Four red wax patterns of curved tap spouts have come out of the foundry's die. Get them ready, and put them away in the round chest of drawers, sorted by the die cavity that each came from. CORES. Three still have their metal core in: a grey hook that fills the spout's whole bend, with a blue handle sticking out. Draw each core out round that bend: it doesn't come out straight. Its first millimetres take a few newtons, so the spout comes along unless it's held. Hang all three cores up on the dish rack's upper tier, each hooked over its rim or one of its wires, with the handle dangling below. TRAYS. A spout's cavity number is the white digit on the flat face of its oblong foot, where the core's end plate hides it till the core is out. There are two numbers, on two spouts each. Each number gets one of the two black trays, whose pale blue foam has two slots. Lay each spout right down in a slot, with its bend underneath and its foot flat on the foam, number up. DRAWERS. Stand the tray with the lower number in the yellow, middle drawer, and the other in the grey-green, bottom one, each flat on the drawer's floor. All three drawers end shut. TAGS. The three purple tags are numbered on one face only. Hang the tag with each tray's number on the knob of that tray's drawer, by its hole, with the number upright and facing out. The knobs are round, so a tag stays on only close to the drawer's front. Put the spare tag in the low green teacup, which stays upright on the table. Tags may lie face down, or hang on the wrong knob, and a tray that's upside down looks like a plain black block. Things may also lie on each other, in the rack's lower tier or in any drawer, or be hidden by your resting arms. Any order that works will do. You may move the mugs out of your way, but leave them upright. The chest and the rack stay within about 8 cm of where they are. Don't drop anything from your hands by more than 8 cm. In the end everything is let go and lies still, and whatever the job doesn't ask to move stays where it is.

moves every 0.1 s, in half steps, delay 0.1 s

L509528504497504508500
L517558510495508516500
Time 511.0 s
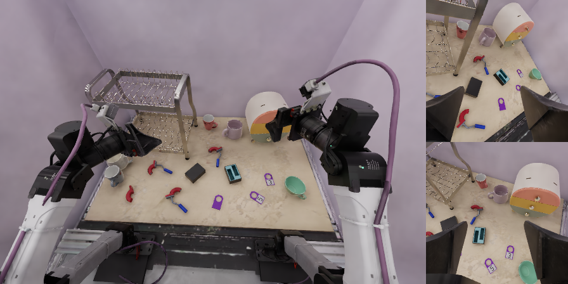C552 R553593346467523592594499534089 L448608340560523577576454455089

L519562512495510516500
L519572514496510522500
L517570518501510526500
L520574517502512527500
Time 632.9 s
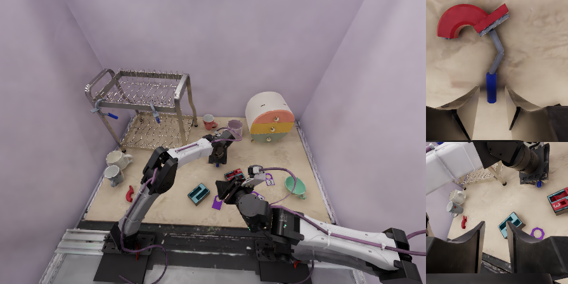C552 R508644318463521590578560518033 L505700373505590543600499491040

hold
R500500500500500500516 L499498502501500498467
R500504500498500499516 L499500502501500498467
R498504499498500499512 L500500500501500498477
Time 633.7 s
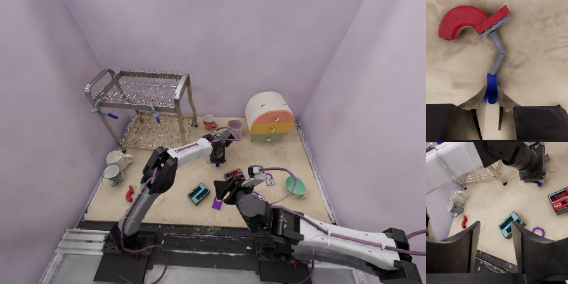C552 R507644318462521590577561518049 L505699374505590543600499491014

L501432498
L493432470502502491490
L483438440502502484490
L479444432502502481490
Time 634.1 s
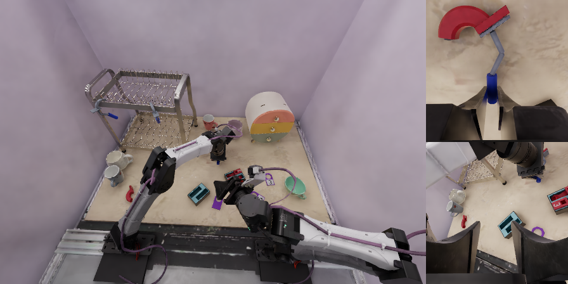C552 R508644318462522590578560518049 L504695373505590543600498491014

L492424434508502469490
L511414446517500458490
L505424434517500458490
L502432424515502456490
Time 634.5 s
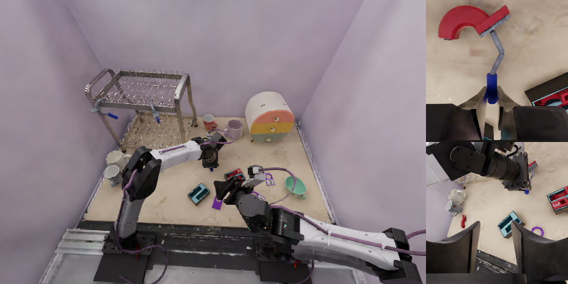C552 R508644318462522590578560518049 L496692361511590541599492491014

L506436425516502455490
L504440425518502453490
L502438427518502453490
L502436427517504450490
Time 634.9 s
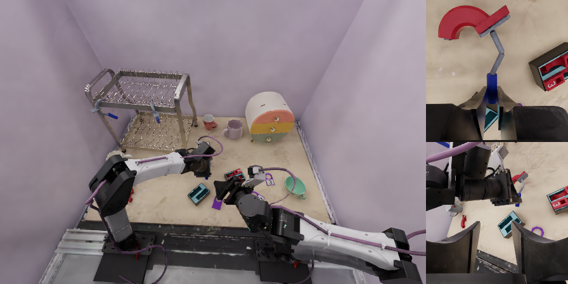C552 R508644318462522590578560518049 L491688348523586545597479491014

L504434428517504450490
L508434426517504450490
L515432424517504450490
L518434423516504452490
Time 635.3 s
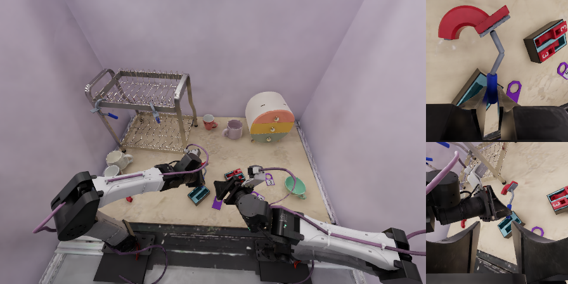C552 R508644318462522590578560518049 L486683336538578549592463488014

L525428424515506454490
L532424427515504454490
L537424430514504455490
L542424437514502458490
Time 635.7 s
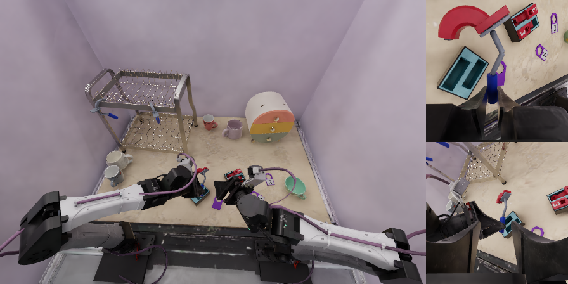C552 R508644318462522590578560518049 L487676323554567551583447482014

L542426447512500464490
L542428457511498468490
L534440468509496472490
L528444479508494476490
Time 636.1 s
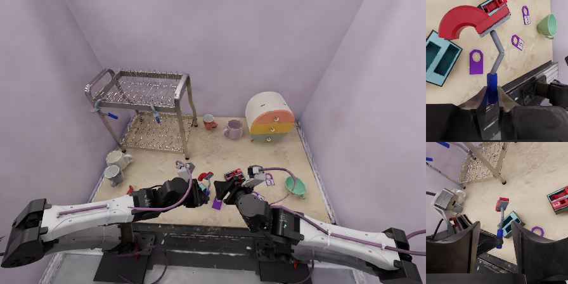C552 R508644318462522590578560518049 L493668313564557551575438477015

L525444484508494476490
L524448485508494479490
L524448488507496480490
L523448490507496480490
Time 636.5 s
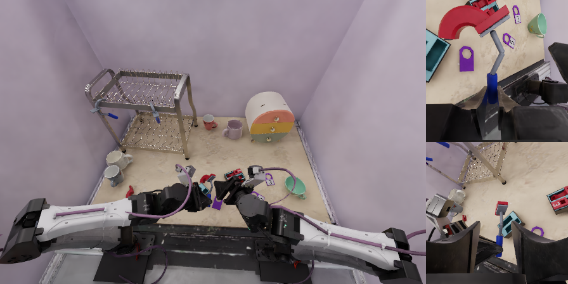C552 R508644318462522590578560518049 L495665309566554552572435476015

L522446494506496479490
L523442492506496479490
L523440492507498478490
L526438492507498478490
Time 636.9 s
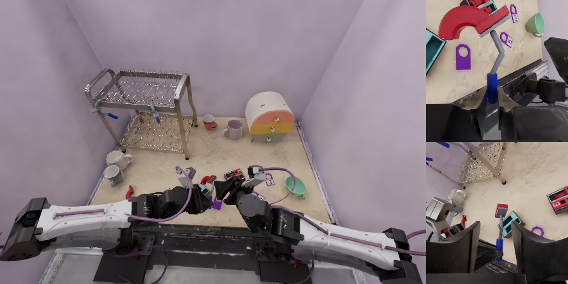C552 R508644318462522590578560518049 L496665307567553552571434476015

L524438495507498478490
L521442498507498480490
L519444502506498482490
L518446503506498482490
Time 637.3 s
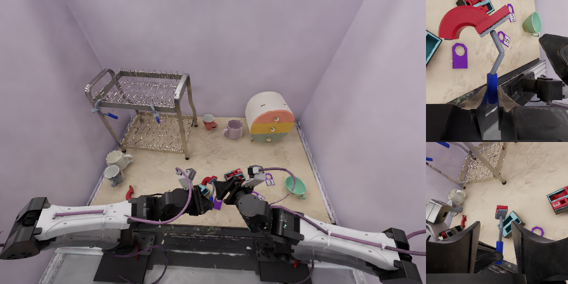C552 R508644318462522590578560518049 L497664306568551553570433475015

L519446502506498482490
L516450502506498482490
L514452501505498484490
L510466503504498488490
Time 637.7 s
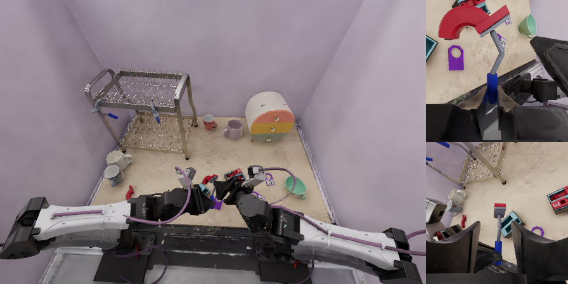C552 R508644318462522590578560518049 L498660306569548554567431475015

L506482502502498494490
hold
L498508499
L498508499
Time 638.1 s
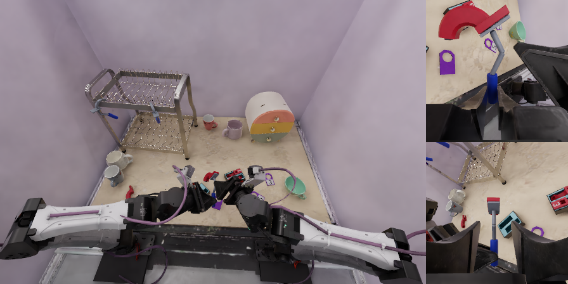C552 R508644318462522590578560518049 L499656307571543555564427474015

L498508499
L498508499
L498508499
L498508499
L498508499
L498508499
L498508499
L498508499
L498508499
L498508499
L498506499
L498506499
L498506499
R494492511502500501500 L498506499
R489484522503500502500 L498504499
R486482529 L498504499
R482480531506498502500 L498504499
R481486526506496502500 L498504499
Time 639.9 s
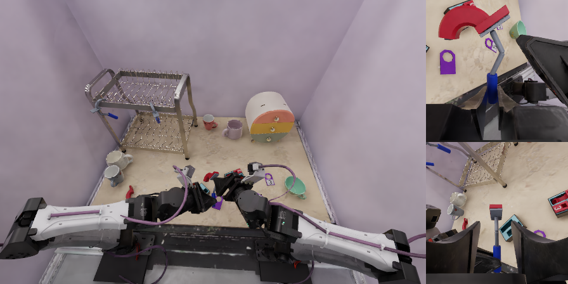C552 R507643321464521591578561517049 L499656307571544555564428475015

R480490523506496502500 L498504499
R484490521505496504500 L498504499
R484490521505496504500 L498504499
R486492522505496504500
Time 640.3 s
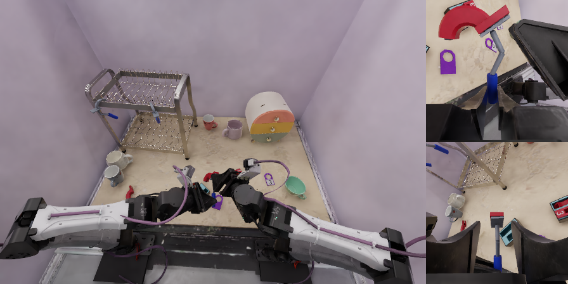C552 R505644325464522591578560517049 L499656307571544555564428475015

R484492521506496502500
R486492515506496502500
R490496510504496501500
R494500505502498501500
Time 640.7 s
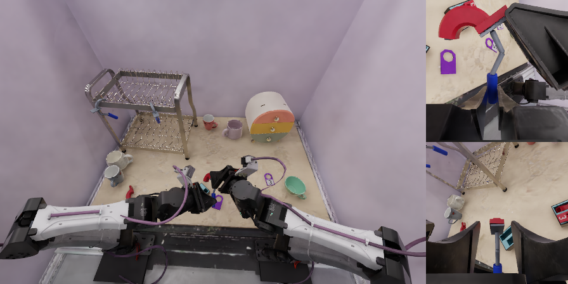C552 R503644328463521591578560518049 L499656307571544555564428475015

R499506504500498500500
R500512503498500499500
R499510502
R500508500
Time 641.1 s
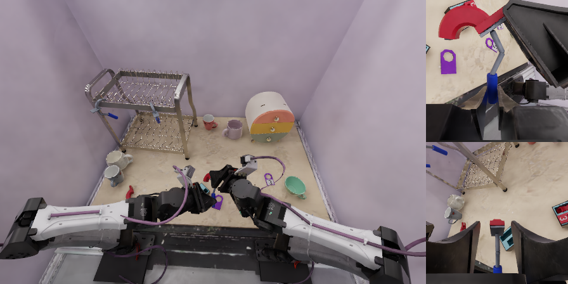C552 R503645328463522591578560517049 L499657307571544555565428475015

R500508500
R500506500
R500506500
R500506500
R500506500
R500506500
R500506500
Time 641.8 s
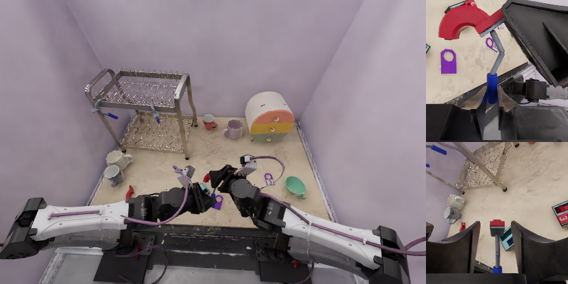C552 R503645329463522591578560517049 L499657306571544555565428475015

R501508498
R501508498
R501510498
R501506498
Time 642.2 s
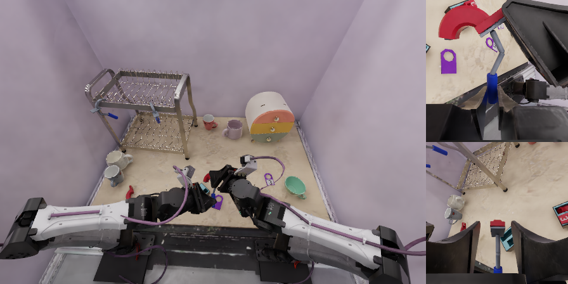C552 R503645329463521591578560517049 L499657306571544555565428475015

R501504498
hold
hold
R502500501500500497463
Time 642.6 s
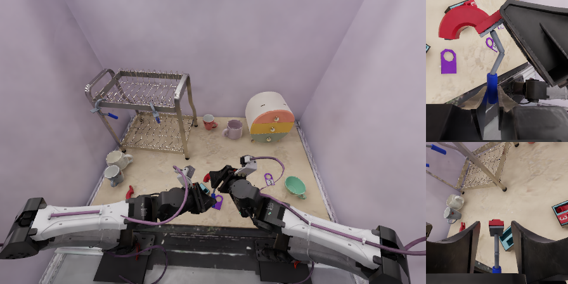C552 R503646329464522591578560517049 L499657306571544555565428475015

R502500501500500497463
R502500501501500498473
R498500499500498500491
R498500499500498500491
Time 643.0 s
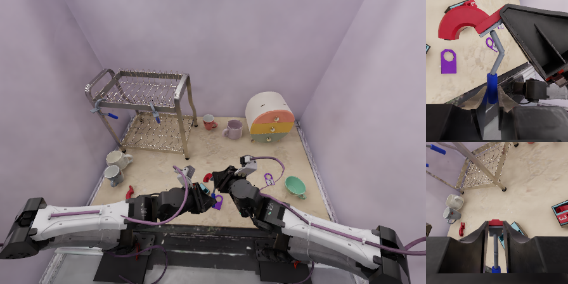C552 R503646329464522591578560517022 L499657306571544555565428475015

R500500500500498500491
hold
hold
hold
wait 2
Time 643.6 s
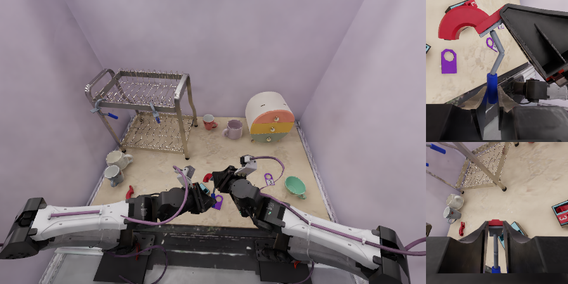C552 R503646329463522590578560517022 L499657306571544555565428475015

hold
R499500502496498499490 L498502499504504501490
R499500504492494497490 L496504499509508502490
R497502508484488495490 L492510501520516503490
R493498512476484495490 L486512505529520504490
R491496516472480494490 L485510504538528506490
